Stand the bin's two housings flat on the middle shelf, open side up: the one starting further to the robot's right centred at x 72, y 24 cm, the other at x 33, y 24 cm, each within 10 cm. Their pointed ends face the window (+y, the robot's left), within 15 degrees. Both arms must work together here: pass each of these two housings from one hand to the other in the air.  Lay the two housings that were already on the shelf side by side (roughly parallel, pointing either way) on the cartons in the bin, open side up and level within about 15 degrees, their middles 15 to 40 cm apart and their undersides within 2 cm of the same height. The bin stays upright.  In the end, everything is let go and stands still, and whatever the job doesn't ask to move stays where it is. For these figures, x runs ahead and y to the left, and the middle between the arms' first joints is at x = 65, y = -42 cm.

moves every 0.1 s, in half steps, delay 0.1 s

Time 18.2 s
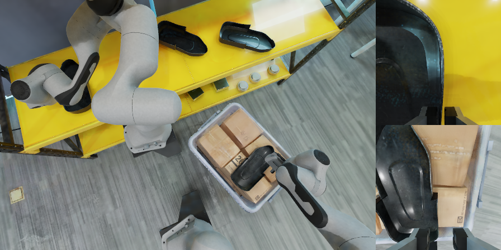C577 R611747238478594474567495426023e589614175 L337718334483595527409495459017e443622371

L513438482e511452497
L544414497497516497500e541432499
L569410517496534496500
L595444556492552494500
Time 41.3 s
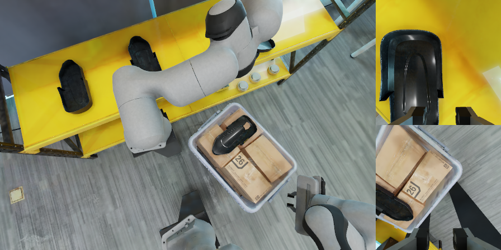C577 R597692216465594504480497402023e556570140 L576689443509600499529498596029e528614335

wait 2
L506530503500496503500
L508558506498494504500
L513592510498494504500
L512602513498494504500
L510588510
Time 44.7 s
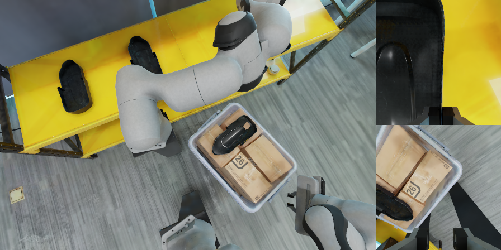C577 R597692216465594504480497402023e556570140 L587701423505600497512502599003e534612322

L532506372501480499498
L531508371501478499498
L524512369500478500498e508482390
L521514369500480500498e502486393
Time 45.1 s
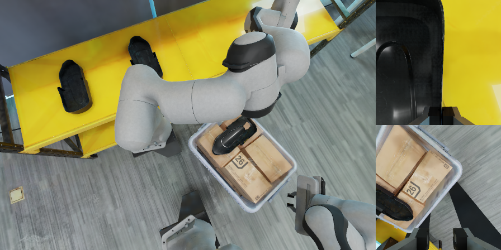C577 R597692216465594504480497402023e556570140 L595702395506600498496502600003e538605300

L516518369503480500498
L514520370501480499498
L507522369501482499498
L504526371500482500498
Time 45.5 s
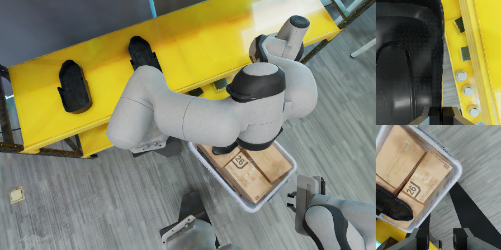C577 R597692216465594504480497402023e556570140 L599706367506600499482502598003e537603279

L498530371501482499498
L497532370501482499498
L490534371501482499498
L490536371500482500498
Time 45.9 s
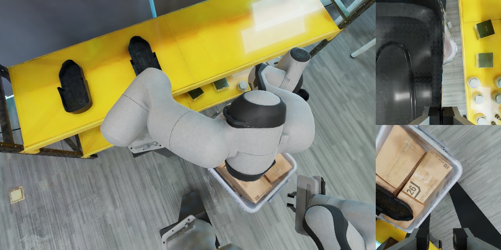C577 R597692216465594504480497402023e556570140 L600713339507600500469502595003e532601262

L489540375501482499498
L488542378501482499498e462516428
L484546377501484499498e460522430
L481550379501484499498
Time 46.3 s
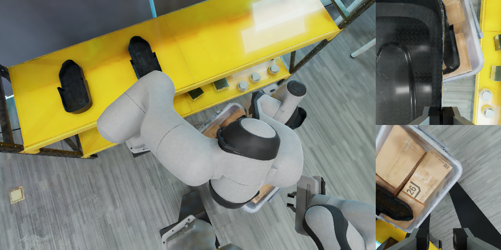C577 R597692216465594504480497402023e556570140 L598721312507600500457503590003e525602248

L478556382501484499498
L478560388501484499498
L474568392501484499498
L470572393501484499498
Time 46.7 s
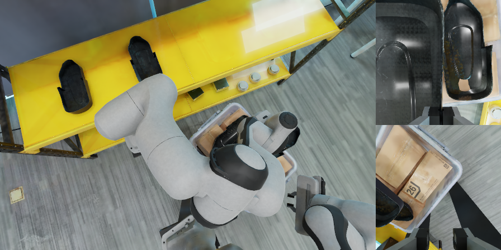C577 R597692216465594504480497402023e556570140 L593733287508600501447503585003e517608236

L465576397501486499498
L468576400503486497498
L476582420503488497498
L482588437501490499498
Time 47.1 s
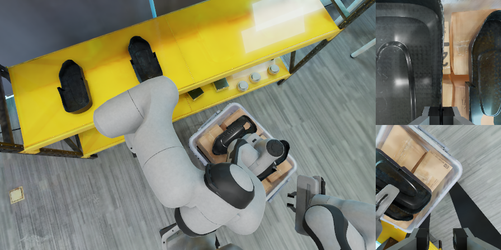C577 R597692216465594504480497402023e556570140 L586749265508600502438503579003e511618228

L491586467500492500498
L498580480
L502566493
L502558496500498497498
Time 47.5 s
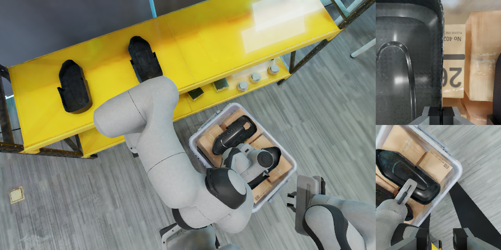C577 R597692216465594504480497402023e556570140 L584766258508600503435503576003e510631227

L500540500
L500528500
L500512500
L500504500e510498507
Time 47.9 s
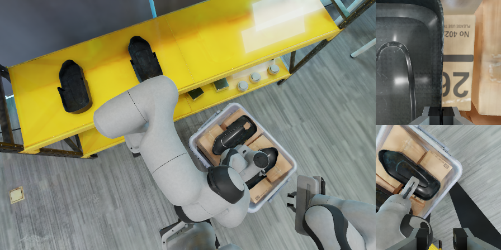C577 R597692216465594504480497402023e556570140 L584774257509600503435504576003e511638229

Le508496506
hold
hold
hold
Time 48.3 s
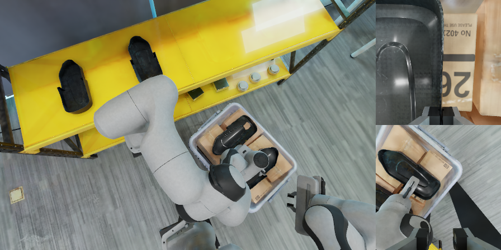C577 R597692216465594504480497402023e556570140 L584774257509600503435504575003e512638229

hold
L499498501501498501528
L499496501501498501528
L497472500500500500522
L496448498
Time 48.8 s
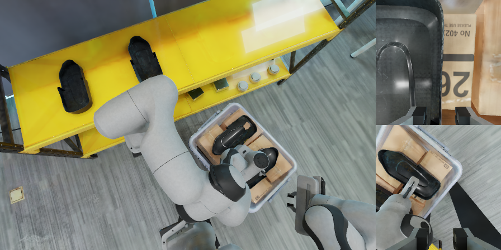C577 R597692216465594504480497402023e556570140 L584773257508600503434503575030e512636229

L494420506e496420490
L493408513e493414493
L495422524
L501440527
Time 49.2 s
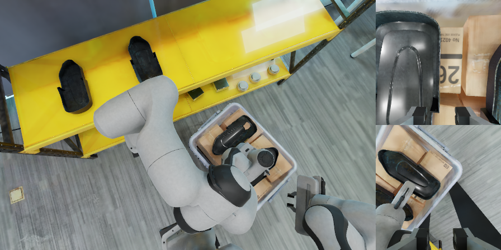C577 R597692216465594504480497402023e556570140 L583758259509600503434504575028e511623228

L498476516
L498494504
L497502497
hold
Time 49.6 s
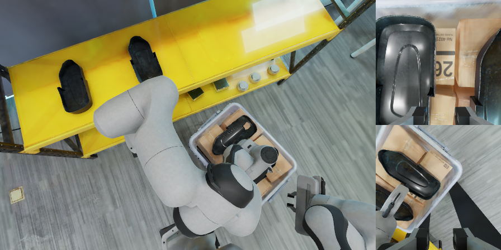C577 R597692216465594504480497402023e556570140 L583752262509600503434504575028e511617228

hold
hold
hold
hold
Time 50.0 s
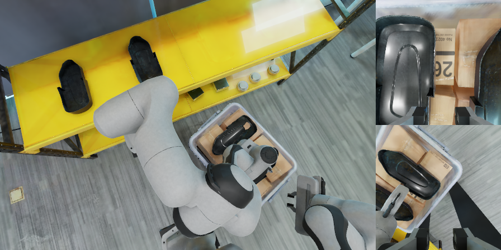C577 R597692216465594504480497402023e556570140 L583752262509600503434503575028e511617228

hold
hold
hold
hold
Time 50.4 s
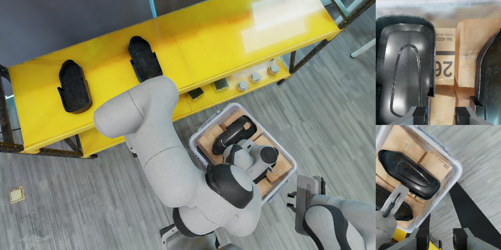C577 R597692216465594504480497402023e556570140 L583752262509600503434503575028e511618228

hold
hold
hold
hold
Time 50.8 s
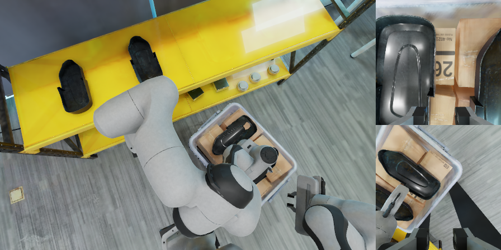C577 R597692216465594504480497402023e556570140 L583752262509600503434503575028e511618228

done
